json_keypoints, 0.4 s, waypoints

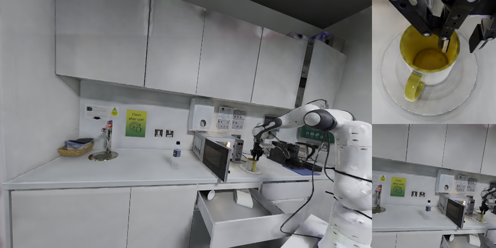R 550 -227 104, 1 -2 -100, -29 -96 1, 34. Camera -28 909 466, 86 -50 -10, -49 -86 11
{"arm": {"points": [548.3, -224.8, 223.9, 557.7, -200.8, 103.6, 541.8, -252.6, 104.2]}}

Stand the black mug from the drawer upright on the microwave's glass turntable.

{"arm": {"points": [500.2, -168.1, 258.2, 517.2, -159.4, 136.7, 498.9, -209.7, 142.4]}}
